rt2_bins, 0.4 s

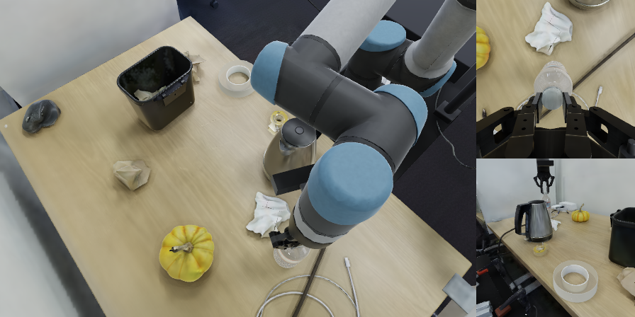R 609 238 209, -1 0 -100, -90 44 1, 25. Camera 776 251 780, -30 -34 -89, -74 67 0

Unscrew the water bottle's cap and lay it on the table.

0 121 116 155 128 127 120 255
